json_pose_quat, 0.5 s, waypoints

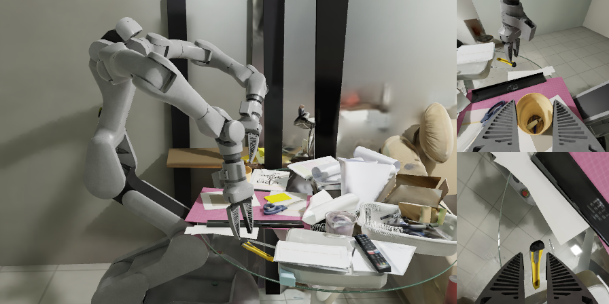R 438 -304 55, 17 -13 -98, 66 75 1, 45. L 401 34 182, -15 -69 -70, -97 23 -2, 72. Camera 541 -1764 865, -10 93 -34, 99 10 0
{"right": {"position": [0.438, -0.304, 0.055], "rotation": [0.102, 0.350, 0.931, -0.034], "gripper": 0.045}, "left": {"position": [0.401, 0.034, 0.182], "rotation": [0.296, 0.569, -0.727, 0.245], "gripper": 0.072}}

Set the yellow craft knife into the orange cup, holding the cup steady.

{"right": {"position": [0.438, -0.300, 0.052], "rotation": [0.099, 0.351, 0.930, -0.034], "gripper": 0.048}, "left": {"position": [0.398, 0.032, 0.124], "rotation": [0.384, 0.559, -0.662, 0.319], "gripper": 0.120}}
